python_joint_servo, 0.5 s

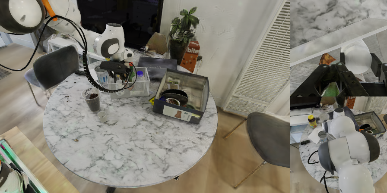R joints 16 43 -9 -94 9 137 -18, 669 97 99, -3 -1 -100, -35 94 0, 46. Camera 131 -473 735, 59 41 -70, 59 -81 3
arm.servo_j([0.279, 0.747, -0.156, -1.644, 0.153, 2.393, -0.320])
arm.gripper.move(0.046)

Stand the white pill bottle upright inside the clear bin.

arm.servo_j([0.280, 0.751, -0.151, -1.645, 0.162, 2.421, -0.304])
arm.gripper.move(0.006)
